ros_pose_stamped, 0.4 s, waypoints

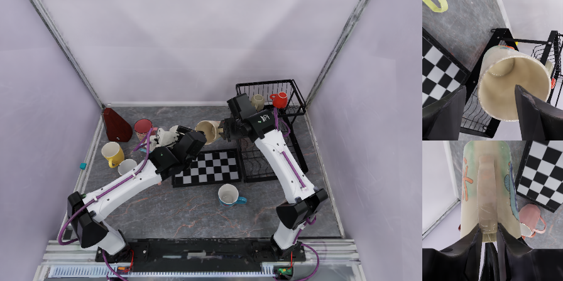R 378 -84 299, 53 17 -83, -83 -13 -55, 18. L 356 11 270, 84 0 -54, 50 -37 78, 58. Camera -94 -40 981, 53 0 -85, 0 -100 0
right_pose: {position: {x: 0.3784, y: -0.0842, z: 0.2992}, orientation: {x: -0.736, y: 0.612, z: -0.153, w: 0.246}}
right_gripper: {position: 0.0180}
left_pose: {position: {x: 0.3557, y: 0.0108, z: 0.2697}, orientation: {x: 0.726, y: 0.493, z: 0.396, w: 0.270}}
left_gripper: {position: 0.0576}

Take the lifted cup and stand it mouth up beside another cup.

right_gripper: {position: 0.0000}
left_pose: {position: {x: 0.3718, y: 0.0041, z: 0.2466}, orientation: {x: 0.723, y: 0.496, z: 0.398, w: 0.271}}
left_gripper: {position: 0.0578}
